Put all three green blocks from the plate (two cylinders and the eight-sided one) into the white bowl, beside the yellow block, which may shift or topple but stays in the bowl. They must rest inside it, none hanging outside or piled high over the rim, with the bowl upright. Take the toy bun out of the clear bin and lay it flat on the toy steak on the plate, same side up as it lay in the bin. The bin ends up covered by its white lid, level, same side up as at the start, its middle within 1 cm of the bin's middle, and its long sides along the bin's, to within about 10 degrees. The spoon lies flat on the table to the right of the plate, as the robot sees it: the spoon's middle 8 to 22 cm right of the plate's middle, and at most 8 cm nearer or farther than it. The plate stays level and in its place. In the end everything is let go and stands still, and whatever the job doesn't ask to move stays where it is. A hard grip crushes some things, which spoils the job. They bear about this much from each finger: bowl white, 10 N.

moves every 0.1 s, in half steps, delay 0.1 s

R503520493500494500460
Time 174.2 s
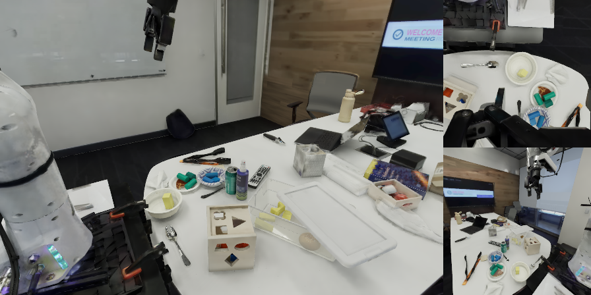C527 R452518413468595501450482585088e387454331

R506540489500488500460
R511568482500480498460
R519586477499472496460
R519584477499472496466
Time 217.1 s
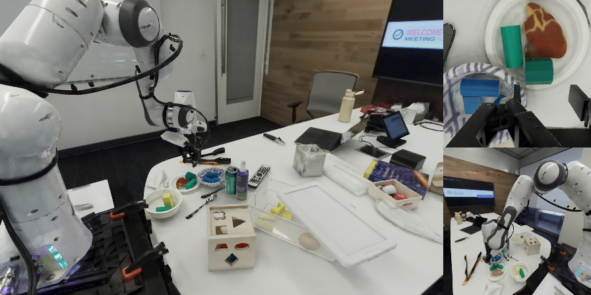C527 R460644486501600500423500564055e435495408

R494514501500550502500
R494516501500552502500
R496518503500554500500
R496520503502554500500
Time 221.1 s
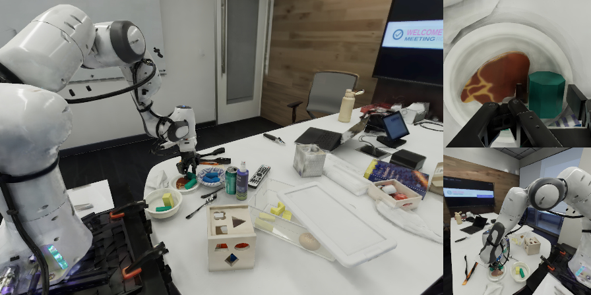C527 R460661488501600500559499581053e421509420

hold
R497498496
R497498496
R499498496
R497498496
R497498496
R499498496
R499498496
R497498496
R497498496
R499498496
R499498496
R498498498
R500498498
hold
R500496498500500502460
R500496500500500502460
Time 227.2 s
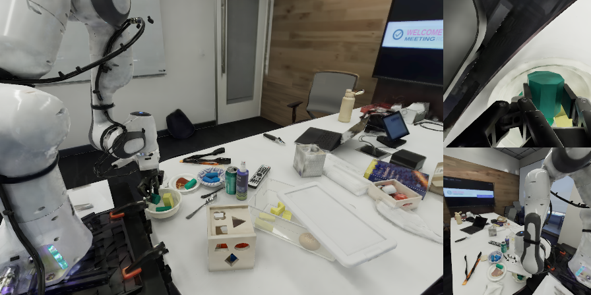C527 R431652434499600498540503591037e420482405

R514522522505502495490
R513518520505502495490
R513518520505502495490
R511516517
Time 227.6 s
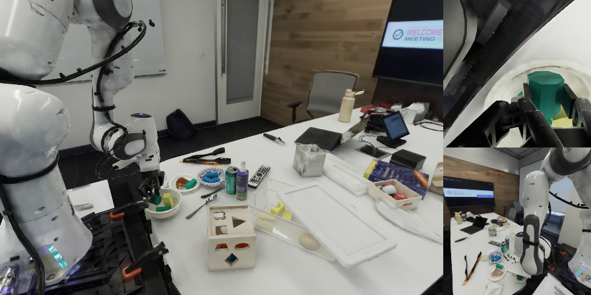C527 R431653435499600499541502591037e420484407

R506512511
R503508506
hold
hold
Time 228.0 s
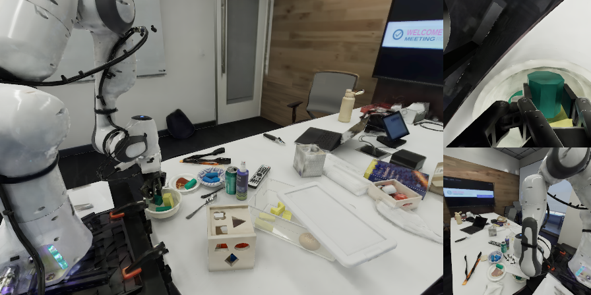C527 R433656436501600500541500591037e421486408

R498496500
R498494500
R498494498
R498494498
R498494498
R500494498
R500494498
R500496498
R500496498
R500496498
R500496498
R500496498
R499496496
R499498496
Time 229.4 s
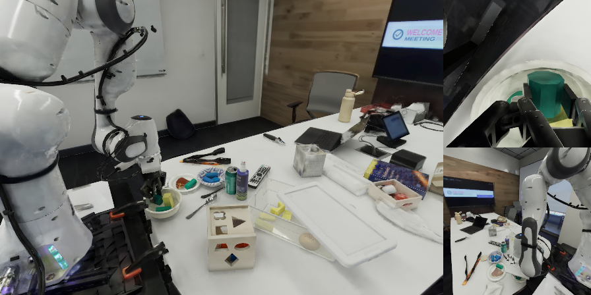C527 R432655437501600500541499591037e421486408

hold
hold
hold
hold
R500500500500500502514
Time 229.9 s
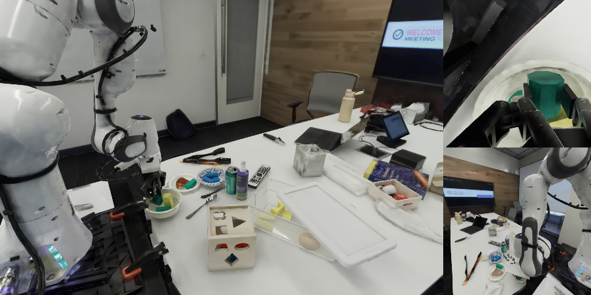C527 R432655436501600500541500591037e420486408

R500500500500500502509
R500500500500500500509
hold
hold
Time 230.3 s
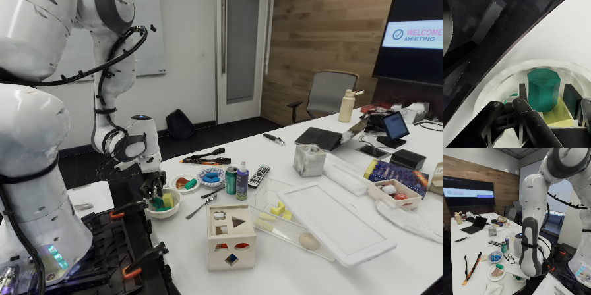C527 R432655436501600500541500591046e420486408

hold
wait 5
R500482500
R500464500
R506436509
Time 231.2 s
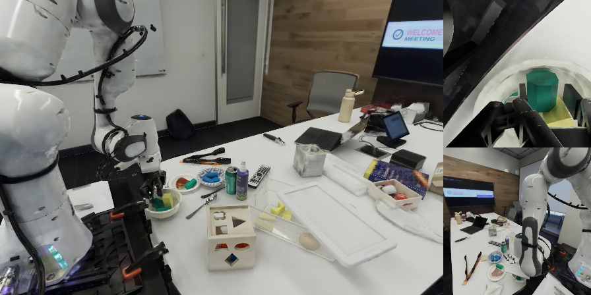C527 R432654436501600500541499591046e420485407

R509414519
R523428543495500497500
R532450562493502491500
R536476571492502487500
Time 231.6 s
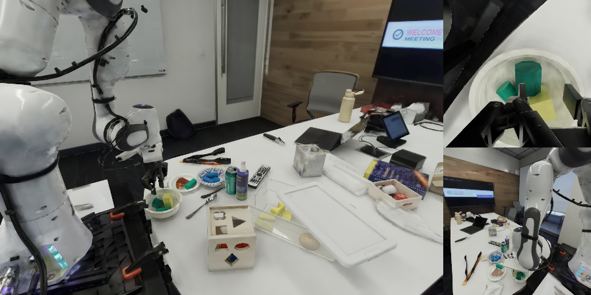C527 R435645440501600500541499591046e416478403

R537502581489506481500
R542520586488506476500
R551534589485506472500
R557544594485506468500
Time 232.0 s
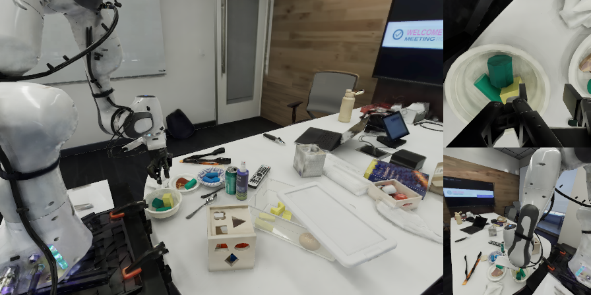C527 R439641450508600496543500590046e405478404

R564548597484506466500
R566546595484506466500
R554538572488504474500
R551534565490502475500
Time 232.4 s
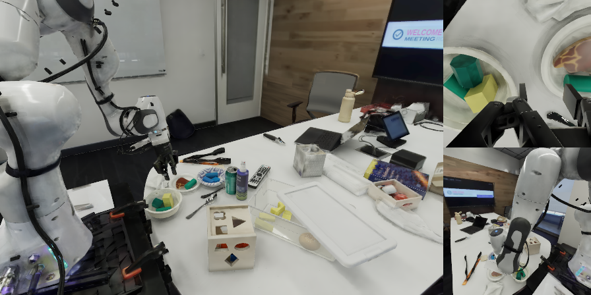C527 R445645462519598490546501589046e394488411

R548528559490502477500
R546522558491502479500
R541520554493502481500
R534518547493500483500
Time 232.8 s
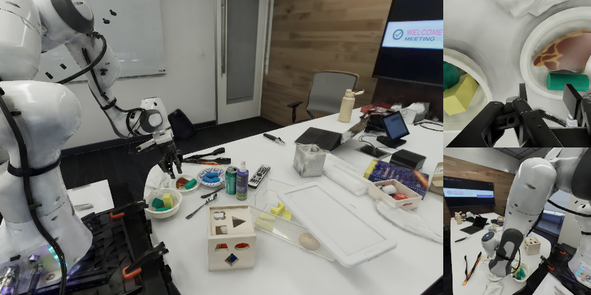C527 R450647468525596486547501588046e391495415

R531516540494500485500
R528514534494500485500
R525512532496500485500
R525512532496498485500
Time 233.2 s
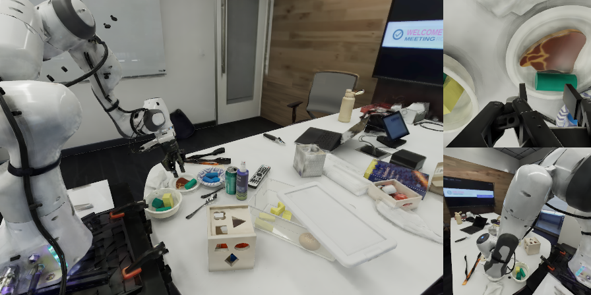C527 R452648472527595484548501588046e390499417

R523512531496498486500
R523512529496498486500
R520510525496500488500
R519508519496500488500
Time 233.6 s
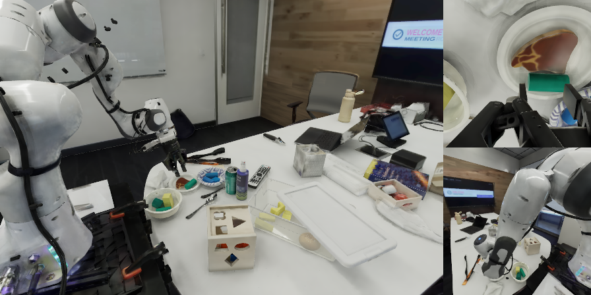C527 R453649475529594483548501588046e389502417

R517506516496500488500
R516506514496498488500
R514506514496498490500
R514506512498498490500
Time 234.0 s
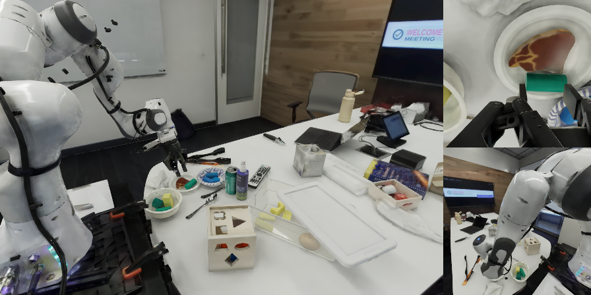C527 R454649475529594483548501588046e389503418

R512506510499498492500
R507504507499500494500
R505502503
R502500502
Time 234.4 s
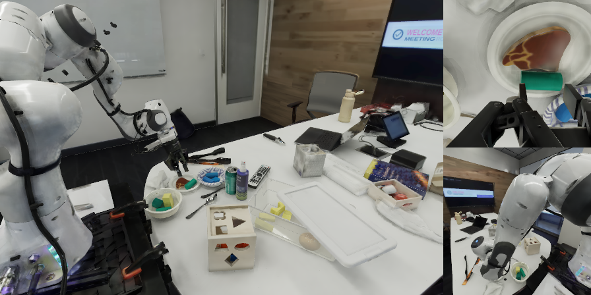C527 R455650477533593482548500588046e388505419

hold
hold
hold
hold
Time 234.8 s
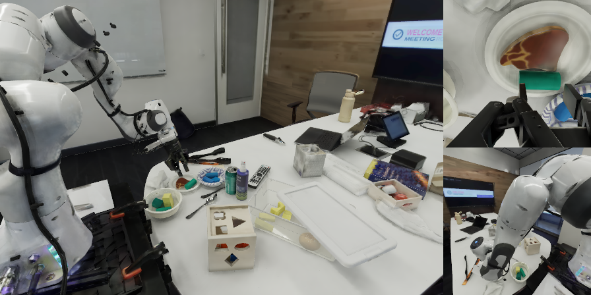C527 R456650477534592482548500588046e388506419

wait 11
R501514496500498500529
R507530491498498498529
R513544490498498498527
R517554491499496496518
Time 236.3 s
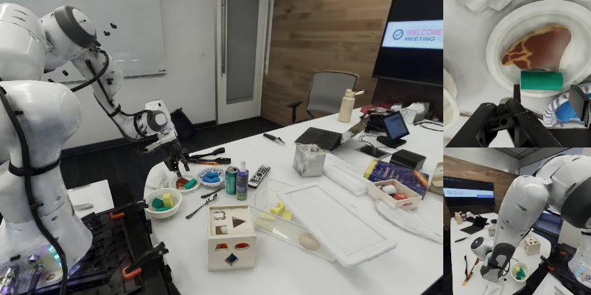C527 R456651476533592481548500587062e388506419

R520556497499496496508
R521552505501496496500
R520548511503494495500
R517538516506494497500
